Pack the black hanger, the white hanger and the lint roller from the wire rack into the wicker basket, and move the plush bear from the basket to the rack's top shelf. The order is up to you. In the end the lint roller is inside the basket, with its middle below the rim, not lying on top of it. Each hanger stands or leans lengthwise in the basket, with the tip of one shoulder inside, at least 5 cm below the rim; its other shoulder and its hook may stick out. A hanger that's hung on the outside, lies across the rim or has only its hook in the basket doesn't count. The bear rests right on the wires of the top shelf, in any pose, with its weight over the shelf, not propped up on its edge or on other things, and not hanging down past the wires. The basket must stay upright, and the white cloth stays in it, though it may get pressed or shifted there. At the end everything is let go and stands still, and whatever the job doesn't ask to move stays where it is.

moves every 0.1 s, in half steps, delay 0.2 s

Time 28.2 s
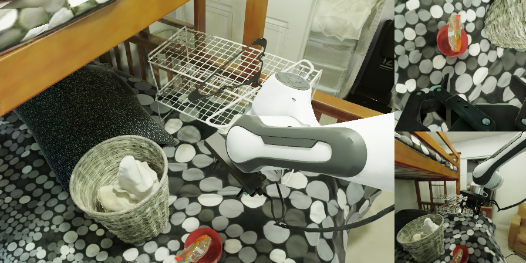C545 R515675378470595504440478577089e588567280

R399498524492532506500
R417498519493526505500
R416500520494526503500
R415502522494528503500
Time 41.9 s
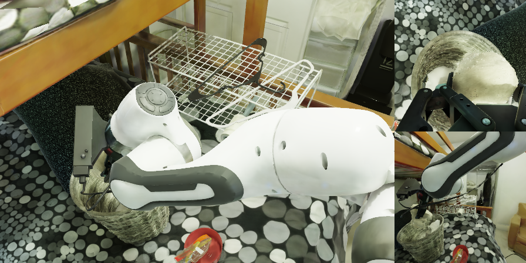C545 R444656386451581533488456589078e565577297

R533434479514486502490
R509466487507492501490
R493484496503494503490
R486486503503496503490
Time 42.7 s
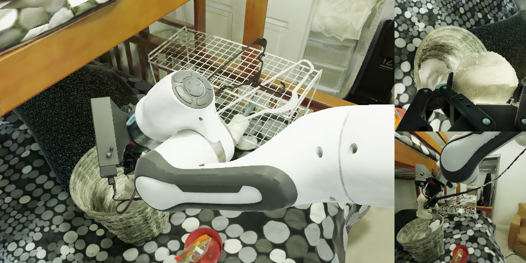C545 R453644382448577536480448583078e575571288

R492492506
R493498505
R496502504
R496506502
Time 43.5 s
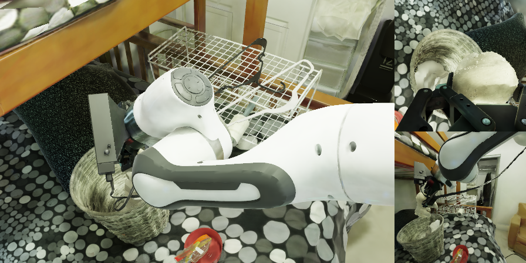C545 R451643382447577536481447583078e575571289

hold
hold
hold
hold
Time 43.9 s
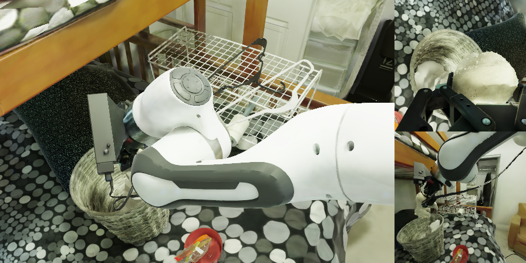C545 R451643382447577536480448583078e575571289

R521494522507496495490
R539488547514492491490
R555482567522488488490
R549484559518490489490
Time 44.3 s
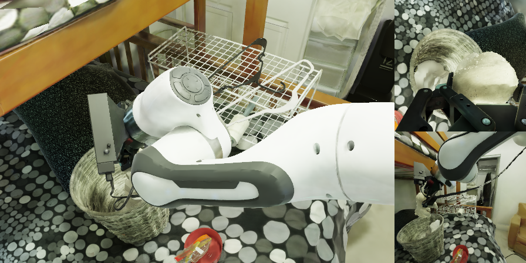C545 R452642384447577537478446581078e575571289

R552482559522488488490
R553480560524486486490
R559476568528484485490
R550480555522488488490
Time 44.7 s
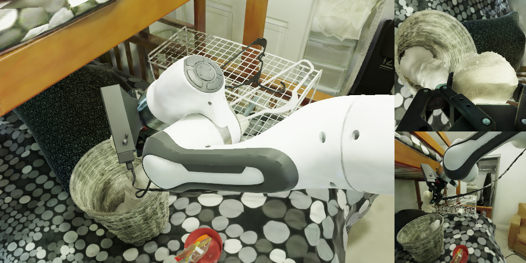C545 R459640394449576541470440574078e576571291

R552478559524488489490
R553478560525486488490
R558474570529486486490
R546478556524490489490
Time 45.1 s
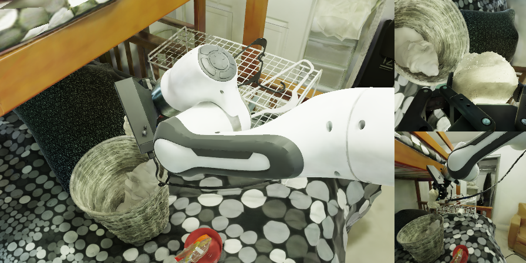C545 R467638403451575545461435566078e577571292

R546480559524488489490
R546480565526486489490
R551480577531486487490
R539486564524490492490
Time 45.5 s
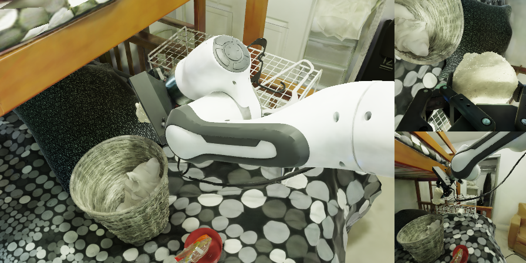C545 R474635412453573550453432556078e578571293

R537490566522490491490
R534490572524488489490
R539488585526486489490
R528490570521490492490
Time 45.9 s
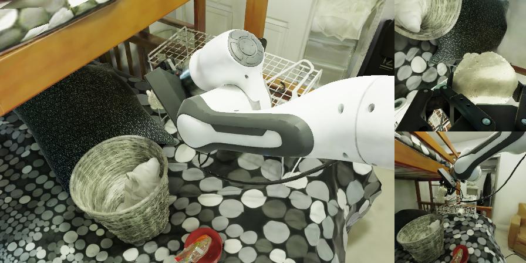C545 R481633421454570555446429546078e579572295

R528492575521492492490
R526494578524490492490
R530492588525488491490
R523496570520492494490
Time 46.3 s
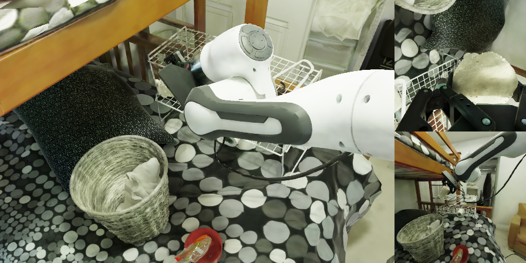C545 R487632431455567559440429536078e579573299

R523496576521492492490
R519494580524492492490
R522494591525490491490
R516496574520492494490
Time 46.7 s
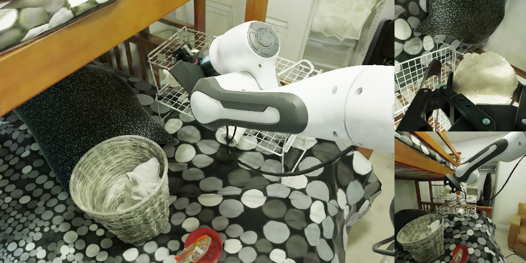C545 R492632442456564563435429527078e578576304

R516500580521492492490
R513498586522492493490
R515498596525492491490
R512500579520494494490
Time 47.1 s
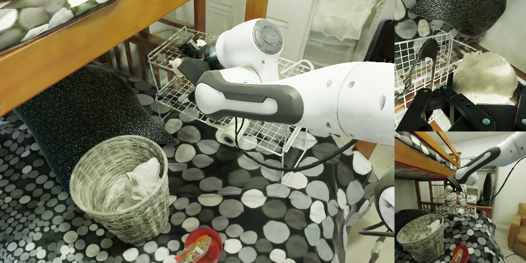C545 R496632453457561566430431519078e578580311

R510502583521494492490
R511500589524494492490
R512500599526492489490
R510500580522494491490
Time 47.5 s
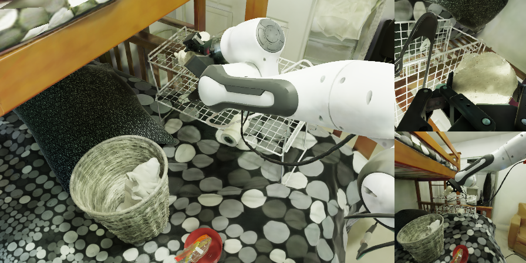C545 R500633464458558570427432512078e577585318

R511502586522494491490
R512500590525494491490
R514498600528492488490
R510498583522494491490
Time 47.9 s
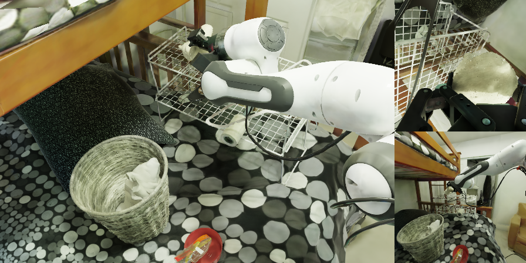C545 R503634475459554573424435505078e577591325

R509504587524494492490
R508508589525494491490
R506508587524494489490
R505520580521494492490
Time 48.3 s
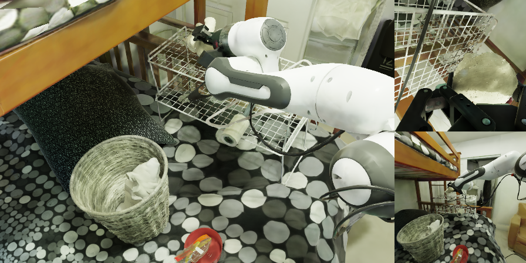C545 R506635486459550576421439498078e577600333

R501526566515496495490
R496530554513496495490
R494520538510496495490
R491516527508496497490
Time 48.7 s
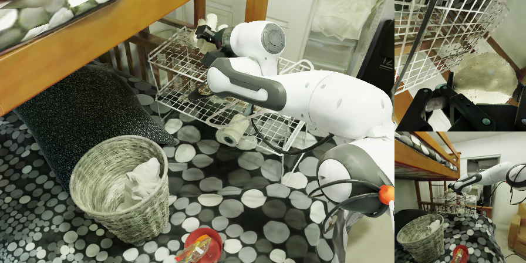C545 R509639495459546579420441494078e576610339

R491514522506498497490
R492514517506498497490
R491516516506498497490
R489518515505498494490
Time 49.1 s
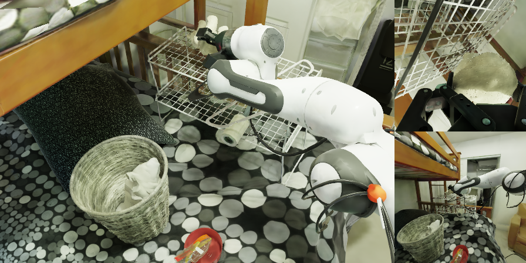C545 R509641499459545579420441493078e576617342

R489518512505498494490
R489518512505498494490
R488512508505496494490
R485506505504496496490
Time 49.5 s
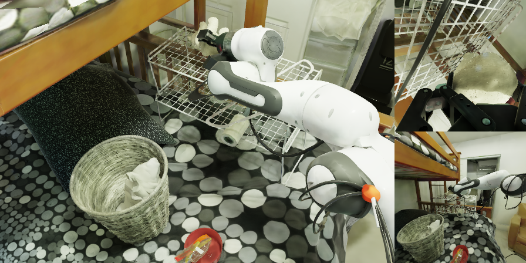C545 R510644501459545579420441493078e575620343

R485502502506496497490
R487500502506498497490
R489500500504498496490
R489502500504498496490
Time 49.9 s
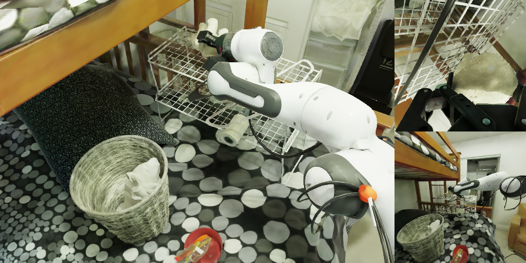C545 R509645501459545579420441492078e575622344

R489502500
R492502500
R493500499
R496500499
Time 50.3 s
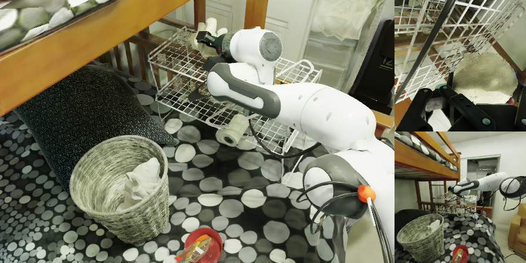C545 R509645501459545579419442491078e575623344

hold
hold
hold
R501498501500502500514
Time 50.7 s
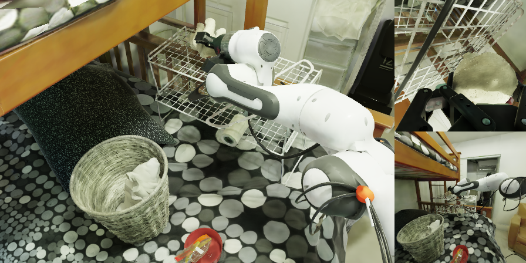C545 R508645501459545579419442490078e574624344

R501496501500502500512
R501496501500502500512
R503498500500500500506
hold
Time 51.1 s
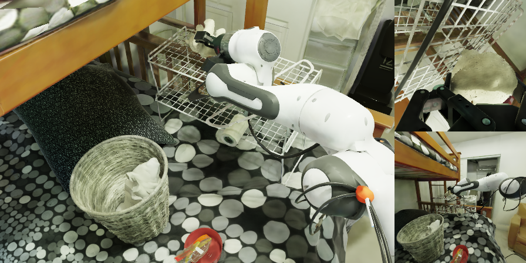C545 R508644501459544580419442490089e574624344

R503506500
R503506500
R503506500
R503506500
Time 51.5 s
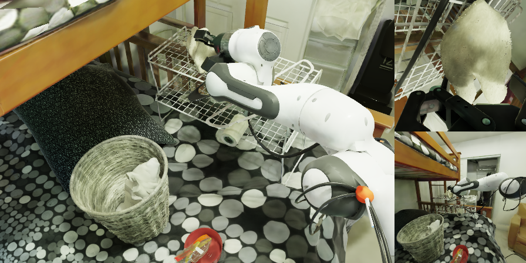C545 R508644501459544580419442490089e574624344

R503506500
R503504500
hold
hold
hold
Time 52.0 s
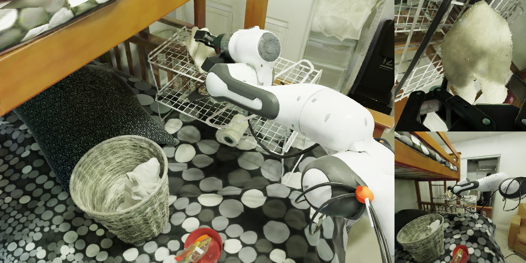C545 R508644501459544580419442490089e574624344

hold
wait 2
R512478470
R526458442
R532450415497502497500
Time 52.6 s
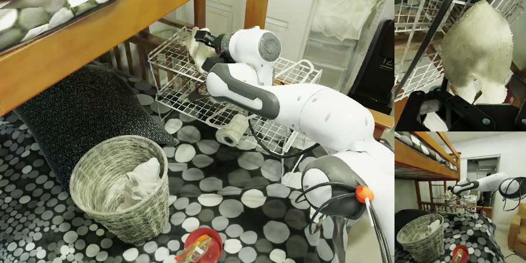C545 R508644501459544580419442490089e575621343

R535452394493502493500
R533466394490502491500
R528488384485506486500
R528506381482508484500
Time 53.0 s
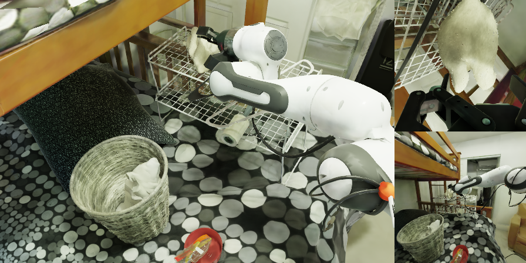C545 R509636493458543580419443488089e578609338

R526516377482510484500
R523518375481512482500
R523516375481512482500
R525514373479514481500
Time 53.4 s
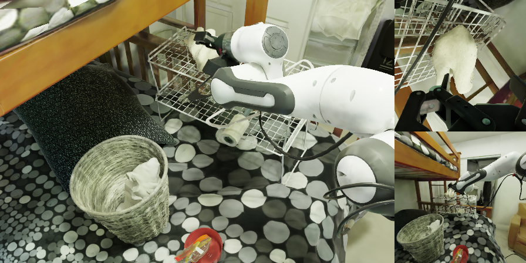C545 R508637480463551577414450492089e578594328

R527508400484512488500
R529508401484512488500
R528510398482512487500
R524514391481512485500
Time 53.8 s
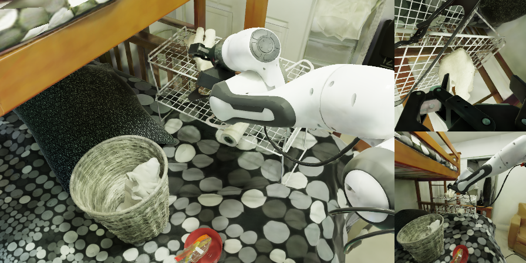C545 R507639466470559575410457498089e575585317

R520506410485510489500
R519508406487512491500
R520514404487516488500
R518520395485518486500
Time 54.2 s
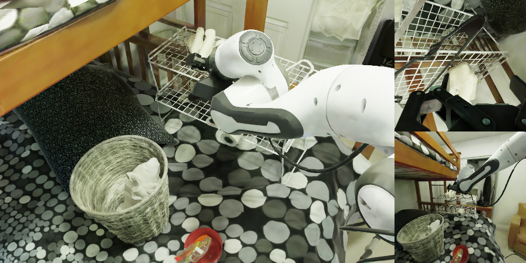C545 R507641454477566571406465503089e575579309

R514526390488522486500
R513530389490524488500
R514536393492526488500
R516544400494528489500
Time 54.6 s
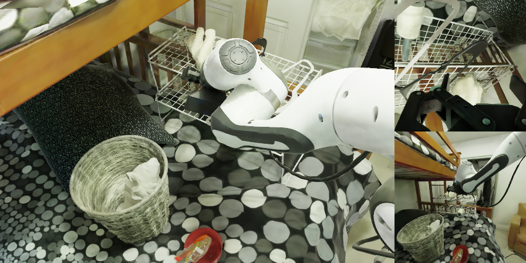C545 R506646441489571569404474511089e575576302

R516548406497530489500
R515552410498532487500
R514534434498524493500
R516540444502522491500
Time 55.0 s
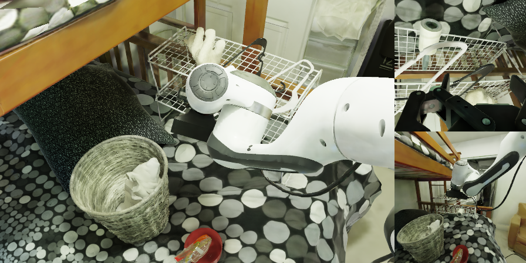C545 R506654428504573568404483524089e574574297

R522548450507520490500
R522550455507518490500
R520564469511512488500
R522576485516506485500
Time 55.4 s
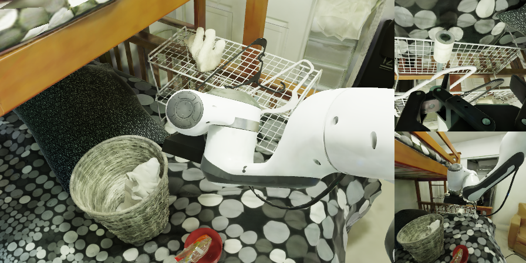C545 R507661420515571569406489532089e572574296

R520564496514504488500
R525570512517498488500e461518507
R525568526521492486500e457524512
R521562527519488488500
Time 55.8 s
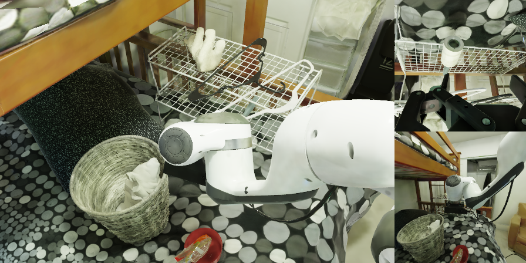C545 R509672419522564574405495532089e568576296

R521566530518490489500
R521562533518494492500
R518554533517496494500
R509540525513496498500
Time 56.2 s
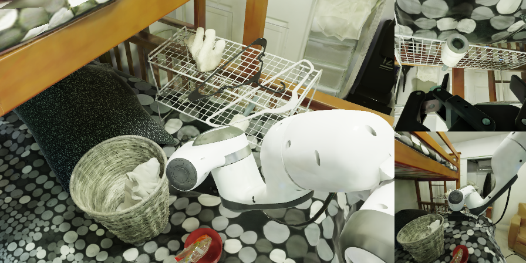C545 R514681424523553581404501527089e562580299

R504530525511500500500
R502520527511502502500
R502516527511504502500
R505512524511506502500
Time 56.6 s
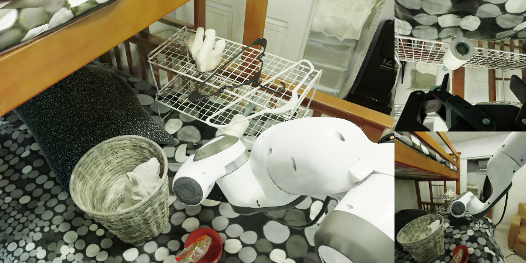C545 R516687427524548585403502526089e557583301

R505510521510506501500
R504508520510506501500
R504508520510504501500
R504506520510504501500
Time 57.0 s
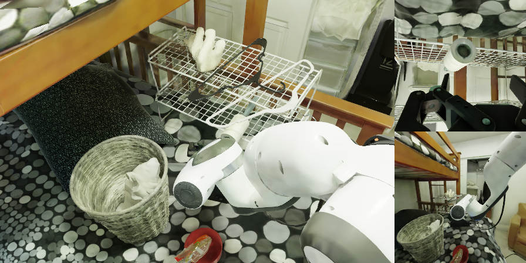C545 R518690430526545586404502528089e555586303

R504504517508504500500
R502500513507504501500
R499498510506502503500
R499496507
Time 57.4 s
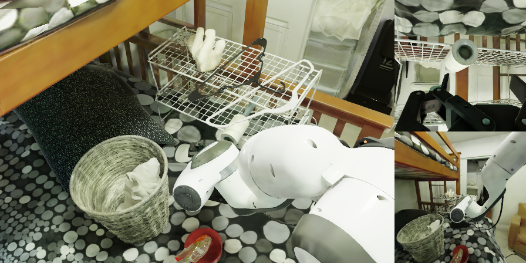C545 R518692432527542587404502529089e553588304

R500494506
R499494504
R499494504
R497496503
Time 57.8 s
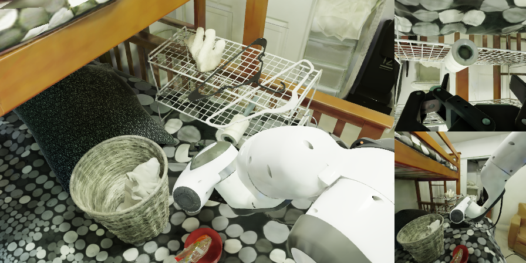C545 R518692432527541587404501529089e552588304

hold
hold
hold
hold
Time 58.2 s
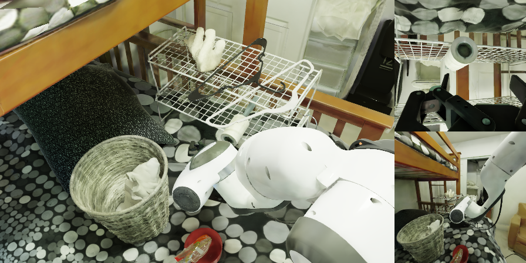C545 R518691432527540587405500530089e552589304

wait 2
R514514524499504499500
R527526547499510499500
R533536558499512499500
R538546571497516500500
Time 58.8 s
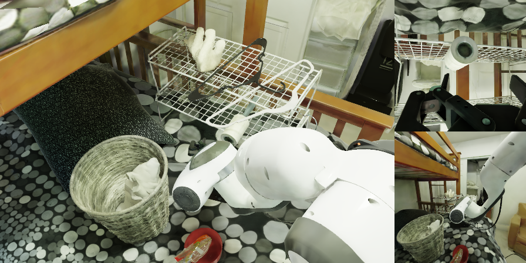C545 R519691434528539587405500531089e551590305

R538552576496516502500
R533550571496514502500
R530548568494510500500
R525542561494508500500
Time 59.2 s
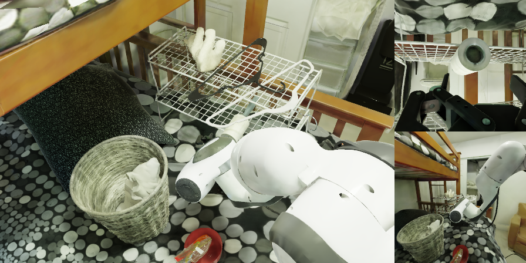C545 R526697444535538586407500538089e548597311

R521536554493508502500
R514528540493506502500
R510524534492504500500
R510524528492504500500
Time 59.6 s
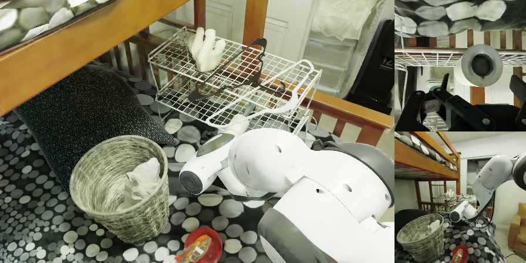C545 R530701452538538584409499542089e547603316

R509522525492504500500
R509522522492502500500
R511522521492502500500
R509522519492502500500
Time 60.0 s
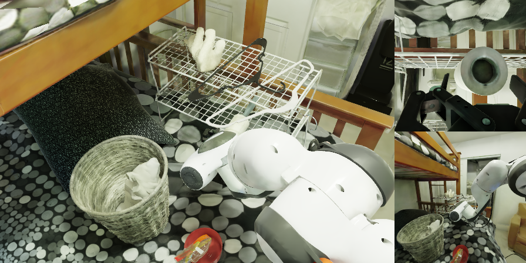C545 R531703455539537584410499543089e546606318

R511520518492504500500
R509520517492504500500
R506518511492502500500
R503514508492502500500
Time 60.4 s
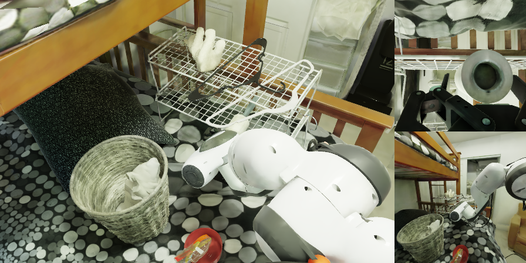C545 R533704458540537584410499544089e546608320

R502514504492502500500
R503512503490502502500
R503512503490502502500
R504512501490502499500
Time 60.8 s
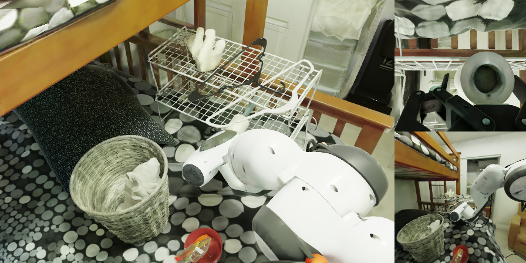C545 R533704459540537584410498544089e546609321

R503508503492500500500
R501506501
hold
hold
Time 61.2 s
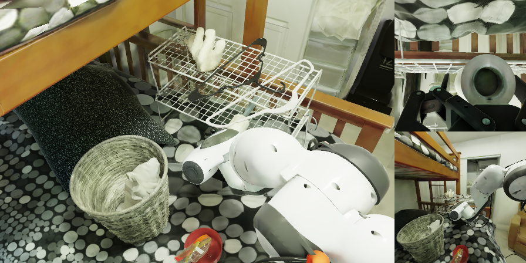C545 R533706459541540582410500544089e547609322

R498498496
R498498496
R500498497
R500496497
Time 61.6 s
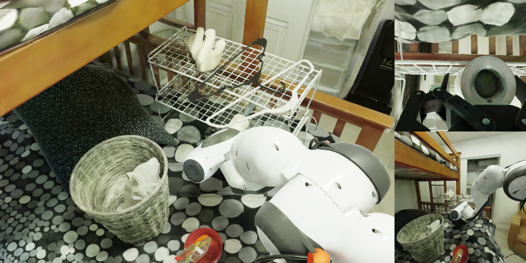C545 R533706459540541582410500544089e548609322

R500496497
R501496499
R501496499
R500496497
R501496499
R501496499
R501498499
R503498497
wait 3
R503500497501500499460
R503500497501500499460
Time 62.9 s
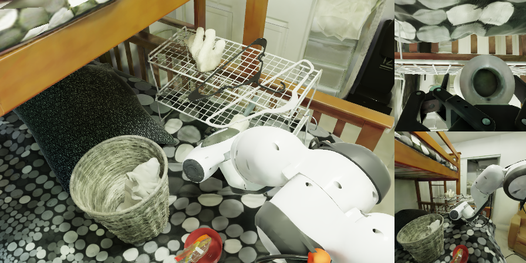C545 R533706459540541582410500544089e548609322

R503500497501500499460
R503500497501500499460
R501500499500500500460
R501500499500500500460
